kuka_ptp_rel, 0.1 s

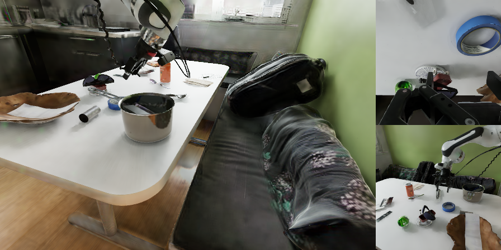R joints -11 65 27 -56 9 102 -119, 699 170 119, -29 51 -81, -88 -48 1, 79. Camera 274 -516 337, 67 55 -50, 66 -75 6

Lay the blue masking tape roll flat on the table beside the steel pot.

PTP_REL {A1 -0.24, A2 -0.02, A3 0.12, A4 -0.36, A5 0.24, A6 0.29, A7 -0.11}
GRIP(88.0)
